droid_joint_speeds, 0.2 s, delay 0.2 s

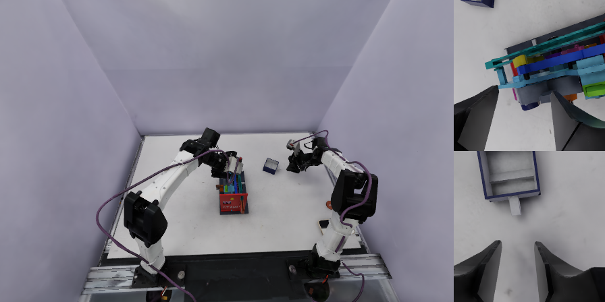R joints -12 117 86 -38 -40 -56, 454 -312 79, 42 57 -71, 79 -61 -2, 37. L joints -30 109 104 -57 38 77, 362 15 211, 2 -71 -70, -89 31 -33, 59. Camera -55 41 878, 62 -2 -79, -4 -100 0

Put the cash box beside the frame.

[0.01, 0.03, 0.01, 0.03, 0.01, 0.03, 0.62, 0.00, 0.00, 0.00, 0.00, 0.00, 0.00, 0.37]
